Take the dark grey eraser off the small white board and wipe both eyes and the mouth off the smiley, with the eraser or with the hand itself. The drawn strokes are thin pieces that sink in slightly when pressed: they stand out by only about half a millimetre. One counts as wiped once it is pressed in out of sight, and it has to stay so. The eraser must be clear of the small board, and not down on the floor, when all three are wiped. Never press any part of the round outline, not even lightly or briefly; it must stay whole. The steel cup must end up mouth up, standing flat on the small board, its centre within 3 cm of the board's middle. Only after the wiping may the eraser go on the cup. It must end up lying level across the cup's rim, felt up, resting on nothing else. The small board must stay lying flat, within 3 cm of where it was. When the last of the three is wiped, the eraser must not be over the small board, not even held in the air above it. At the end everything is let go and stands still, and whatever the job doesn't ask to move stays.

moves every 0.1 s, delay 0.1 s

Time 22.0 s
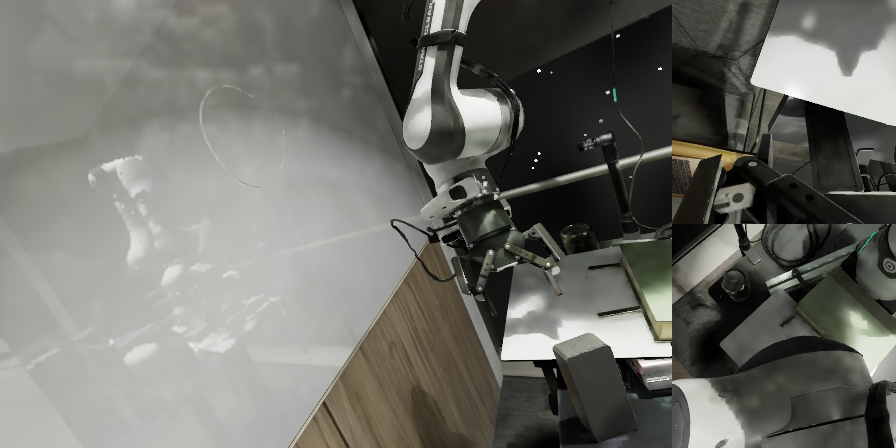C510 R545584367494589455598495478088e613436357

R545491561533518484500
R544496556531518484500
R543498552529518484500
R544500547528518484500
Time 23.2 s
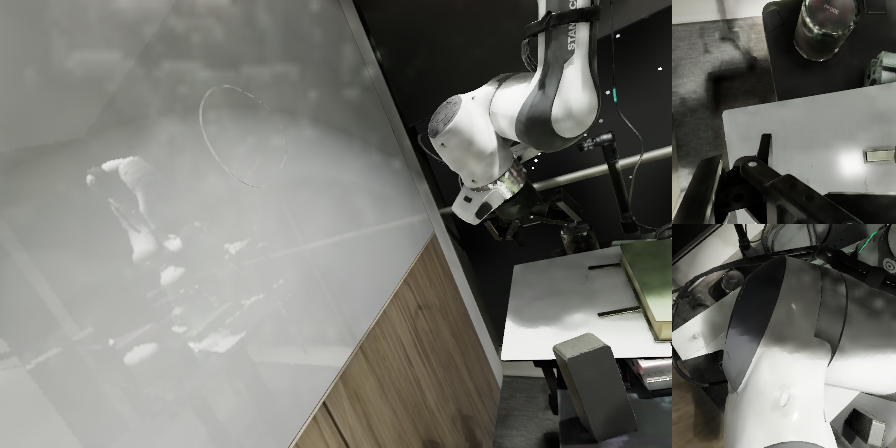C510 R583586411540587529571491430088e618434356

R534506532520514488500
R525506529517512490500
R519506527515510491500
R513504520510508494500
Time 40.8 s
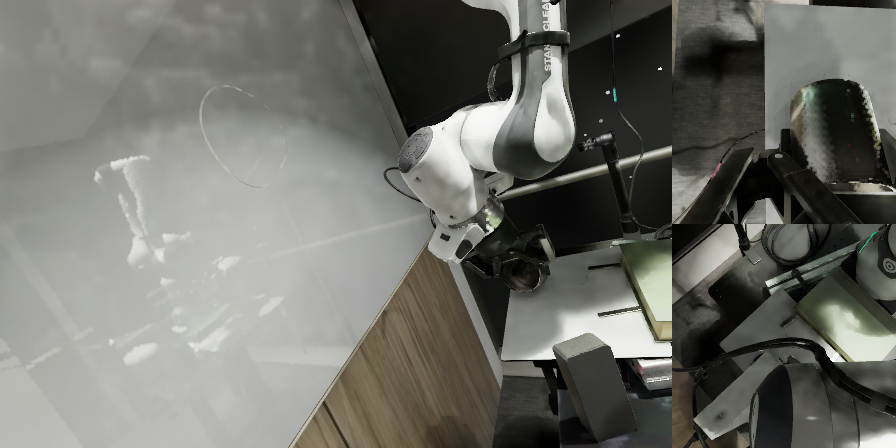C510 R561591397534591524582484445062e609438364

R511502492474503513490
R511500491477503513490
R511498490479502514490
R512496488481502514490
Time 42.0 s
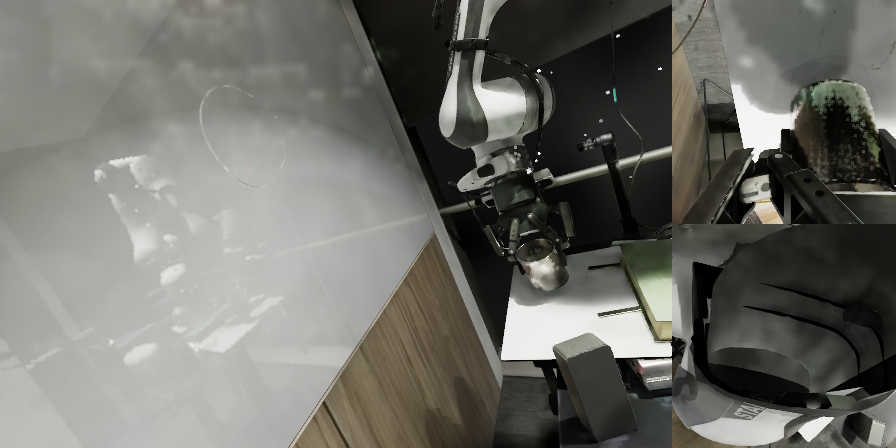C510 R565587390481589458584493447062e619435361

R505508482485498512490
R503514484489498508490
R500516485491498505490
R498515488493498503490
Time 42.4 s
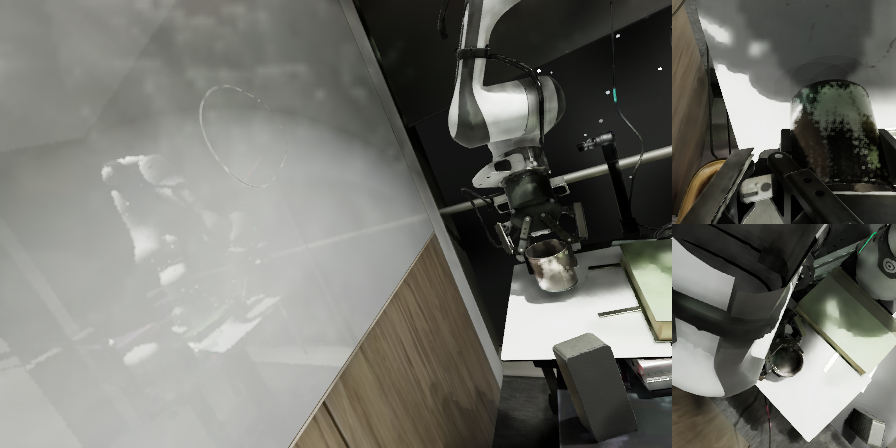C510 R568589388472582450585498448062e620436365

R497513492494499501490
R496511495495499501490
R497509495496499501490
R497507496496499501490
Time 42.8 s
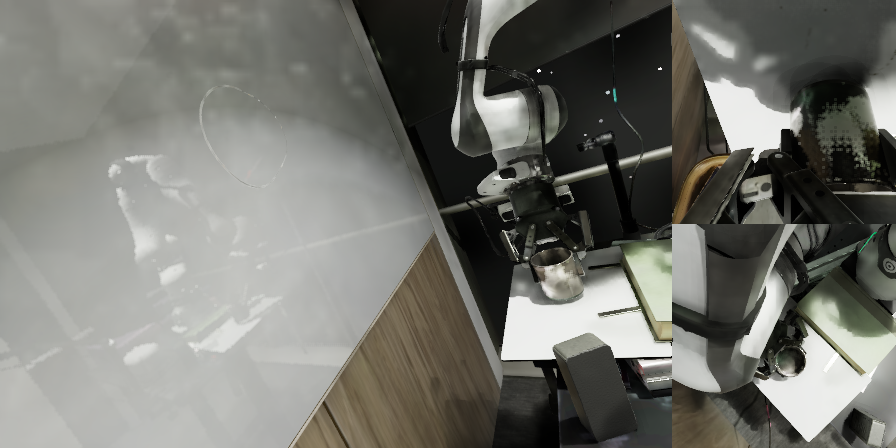C510 R567592386471580447586497449062e619437370

R498504495496499501490
R498503495497500501490
R499502495497500501490
R499502495497500501490
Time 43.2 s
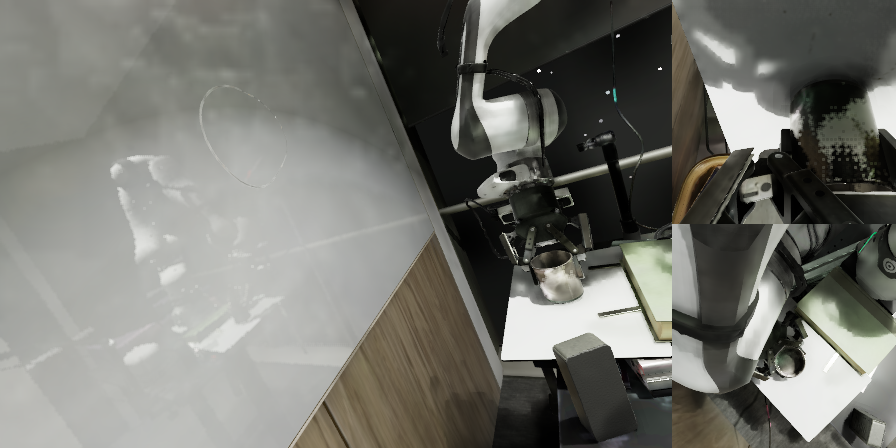C510 R567593386471580447586497449062e619438372

R499502495497499500490
R499501496
R498500497
R499500497
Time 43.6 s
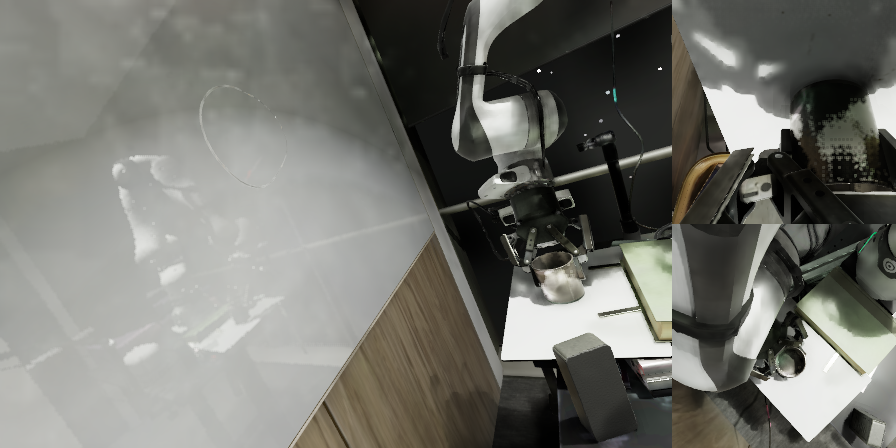C510 R567594386471579446586497449062e619438373

R500500497
R500500497
R501500498
R502500498
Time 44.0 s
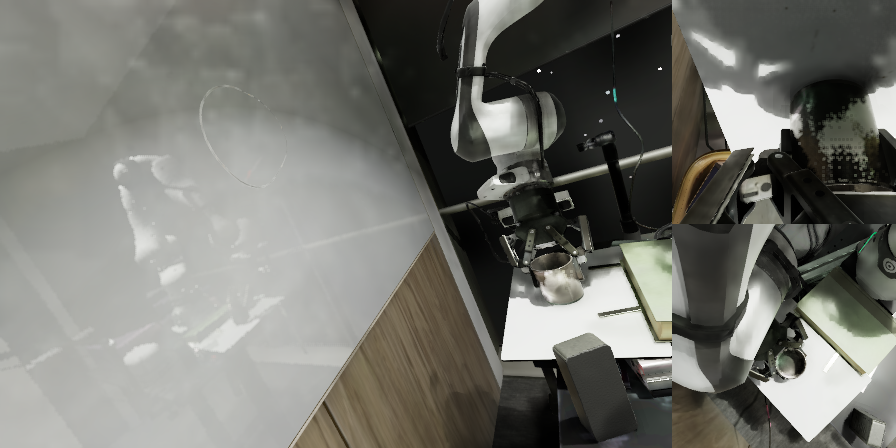C510 R566594386471578445586497449062e619439374

R502500498
R502500499
R502500499
hold
R502500499500501500526
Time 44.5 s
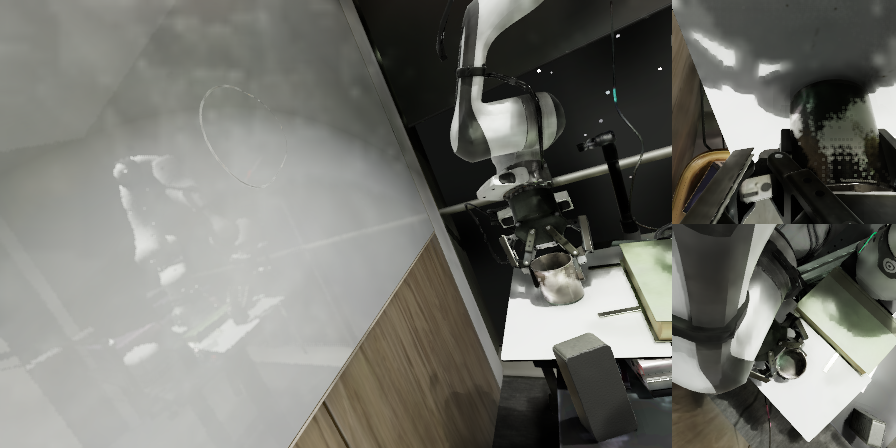C510 R566594385471578445587497450062e619439374

R502500500500501500526
R502500500500501500526
R501499500500501500520
R505484509501500499510
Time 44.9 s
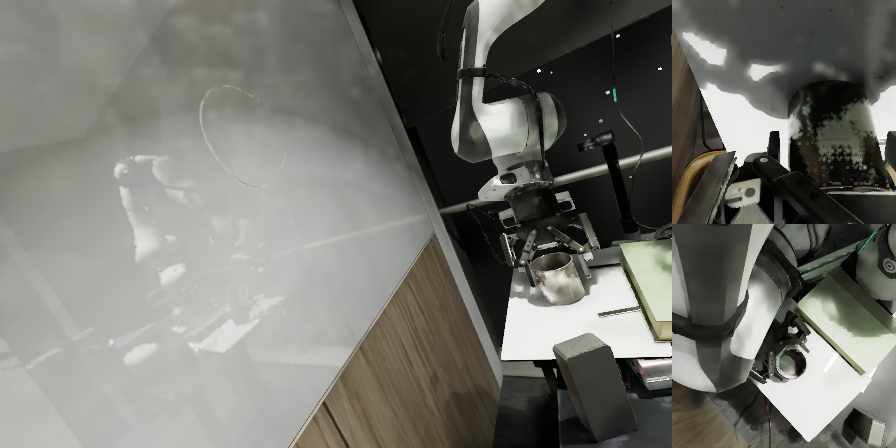C510 R567594385471578444586496450082e619439374

R509469518502499498500
R502463507507494490500
R493461495513489483500
R477475472518485479500
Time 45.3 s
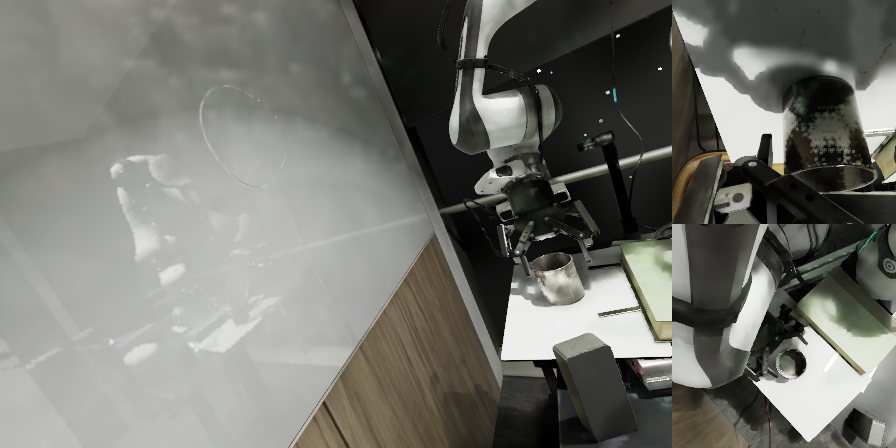C510 R569589387477580444587492452088e620437369

R464488454522482477500
R459499446525481480500
R458506447527481484500
R459505450527482490500
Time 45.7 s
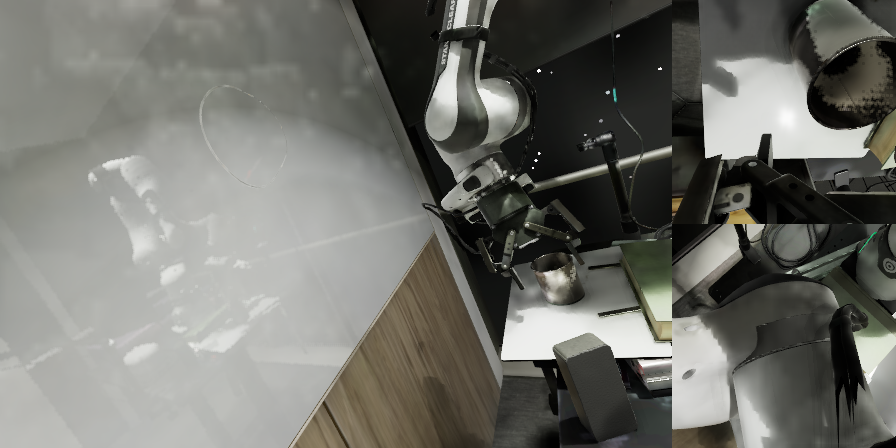C510 R560586374507591458592478467088e617435356

R458502453527482494500
R458493450527482499500
R458485446528482504500
R465476444526484509500
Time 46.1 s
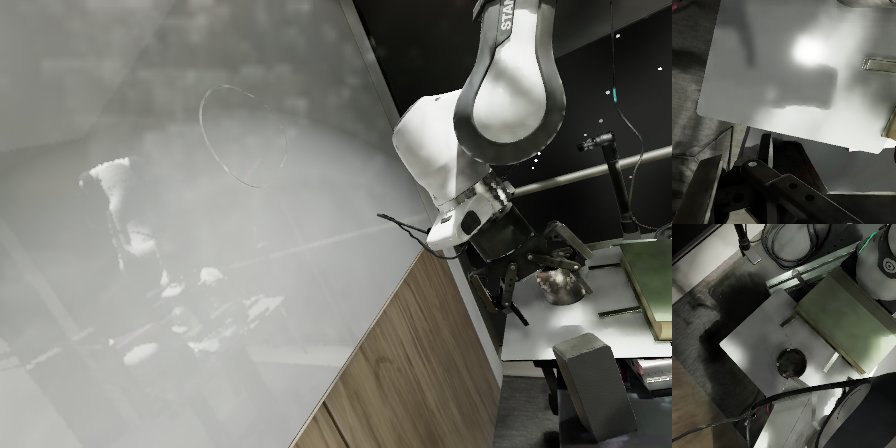C510 R550586359522597489595476479088e614435349

R473468446526485512500
R484464456523488514500
R491462465521490515500
R498466476517493514500
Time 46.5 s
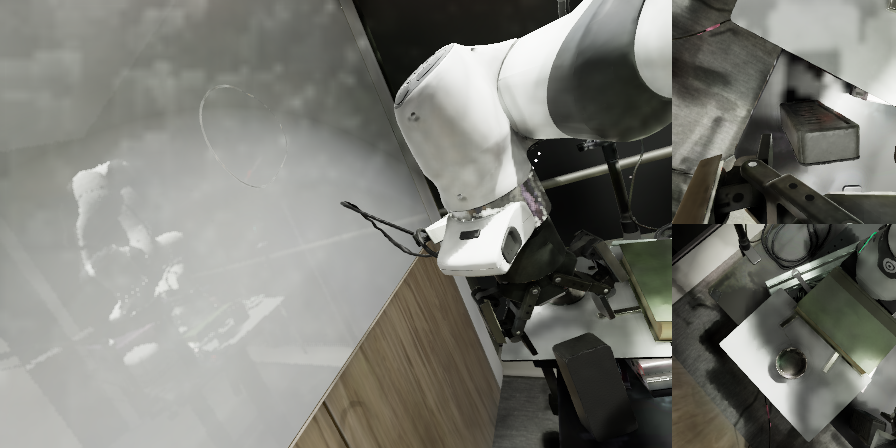C510 R543580341515598513598486489088e619434336

R502470481514495513500
R502477490509497510500e546507469
R500484495506499507500e531505482
R499489498502500505500
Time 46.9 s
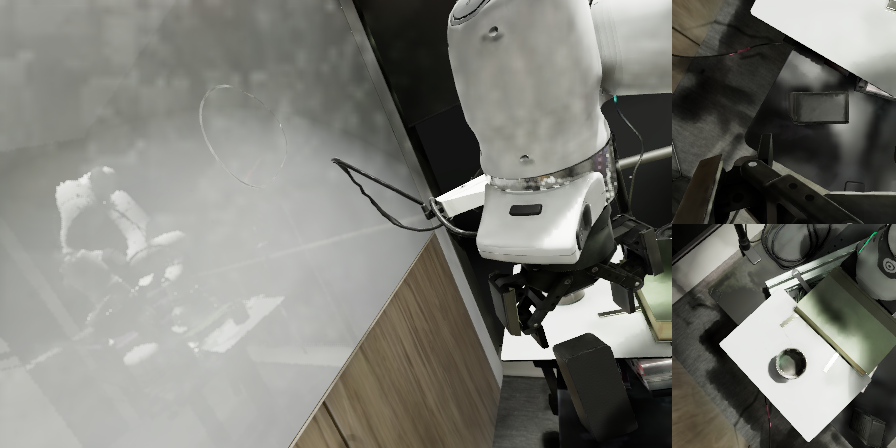C510 R544574335505596526600497494088e632435323

R498493498500501503500
R497494497
R497495495
R497495494
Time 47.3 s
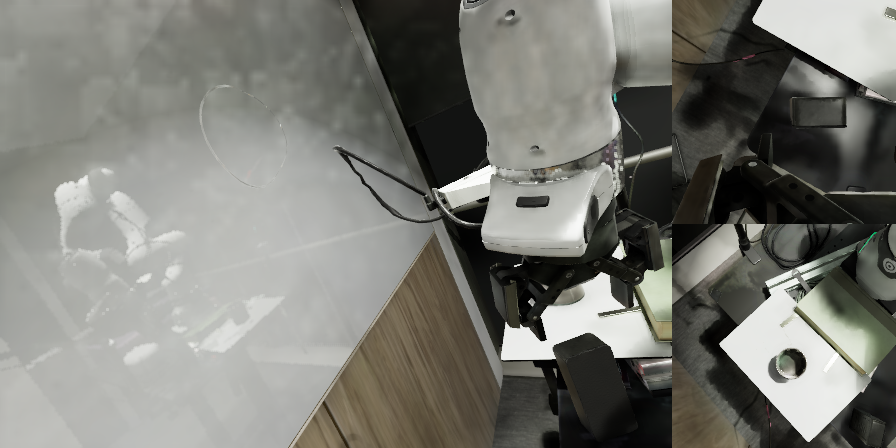C510 R544573336503596528600498494088e635436322

R498496495
R498497497
R499498499
hold
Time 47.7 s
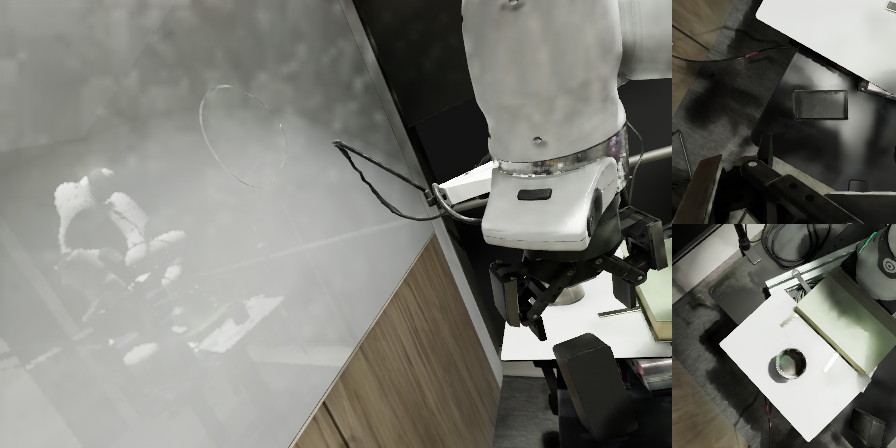C510 R543571334502596527600500494088e636436322

hold
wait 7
R500511503
R500522507500498500500
R499535511
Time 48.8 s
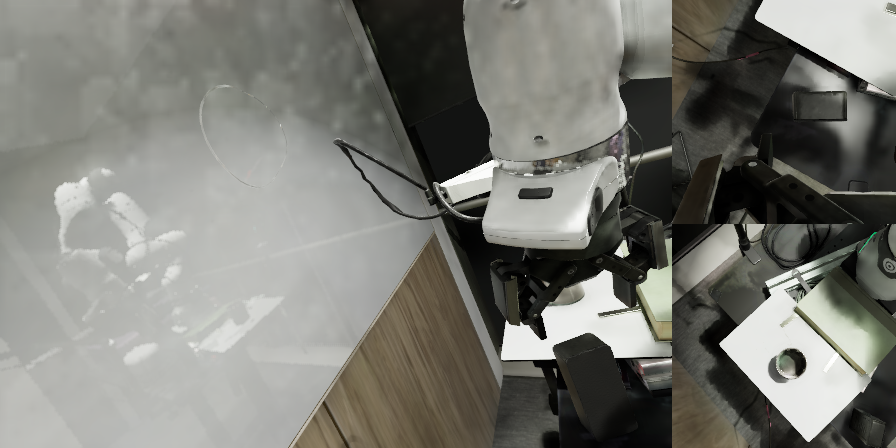C510 R544572335502596527600500494088e635436322

R498546513
R498545509
R497541502496500500500
R494529494494500501500
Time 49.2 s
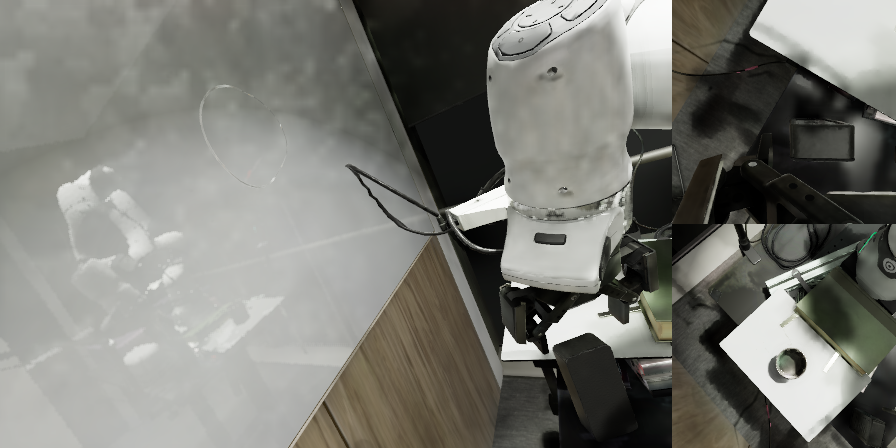C510 R545583342502595533600499496088e625435326

R492519489493501502500e456501585
R488511487493501502500e466503583
R487508486493501502500
R489509487494502501500
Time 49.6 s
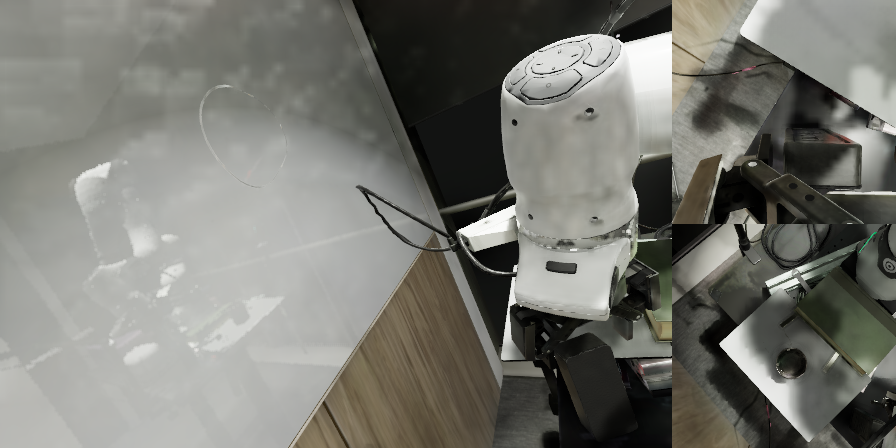C510 R546589344502595531600499497088e613435341

R491509489496502501500
R492506490
R492503491
R492500493
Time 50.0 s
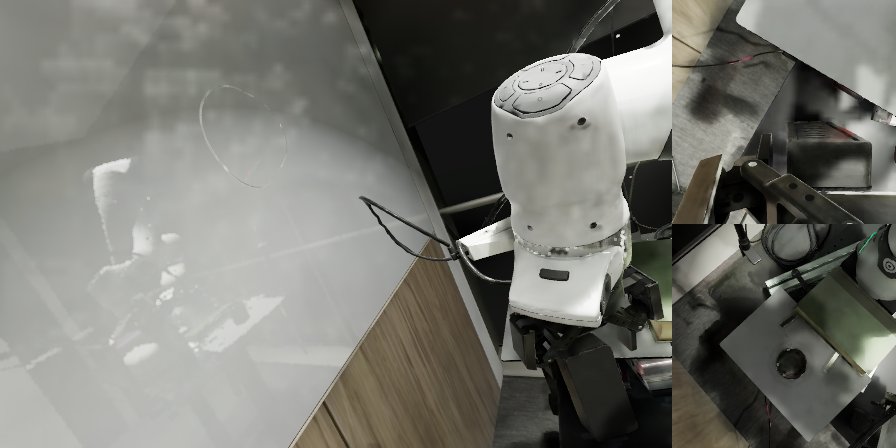C510 R546592342503596527600498495088e608436354

R491498494
R491498495
R491498495
R492498496
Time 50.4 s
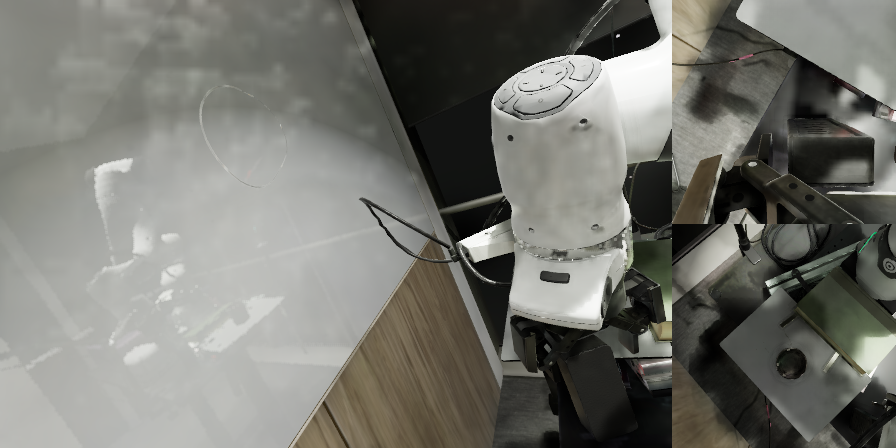C510 R545592342502596527600499495088e608437355

R495499497
R498500499
hold
hold
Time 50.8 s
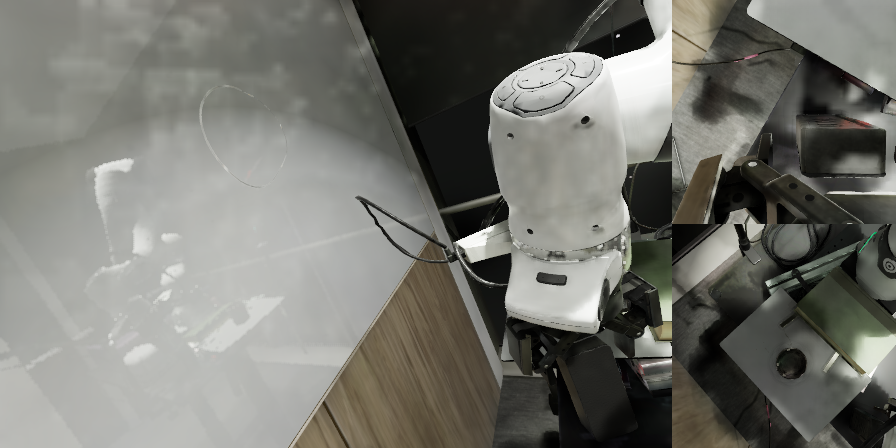C510 R543592341501596527600500495088e607437356

hold
hold
hold
R500500500500499500460
R500500501500499500460
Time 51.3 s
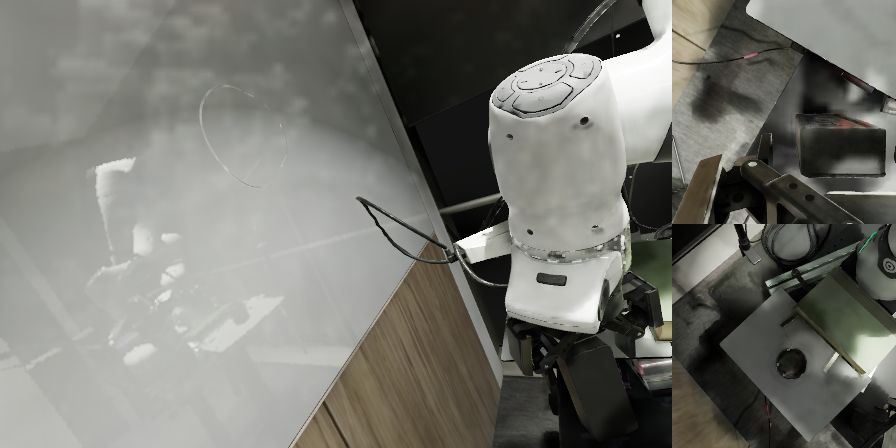C510 R544592341501596527600500495086e607437357

R500500501500499500460
R501501501500500500460
R501501501500500500460
R501501500500500500460
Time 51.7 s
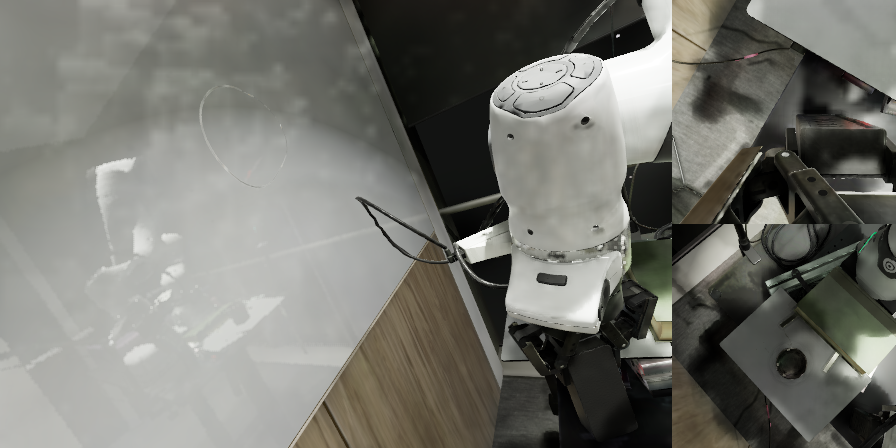C510 R543592341501596527600500495052e607437356

R500495500500500500460
R500489499500500500460
R499484500500500499460
R498482504
